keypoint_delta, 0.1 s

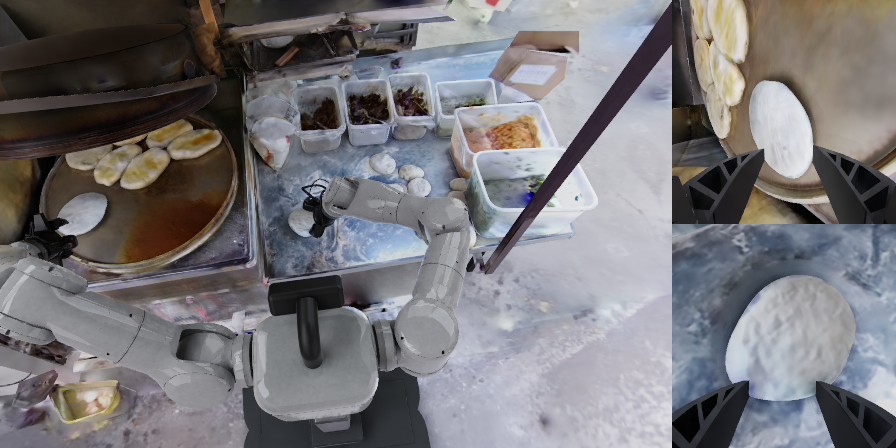R -95 1166 664, -40 91 12, 29 0 96, 50. L -744 930 524, -12 67 74, 11 75 -66, 49. Camera 1180, -2 87 50, 100 3 0

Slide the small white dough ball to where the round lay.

R477500507497500497500499506 L500500500500503497499496503
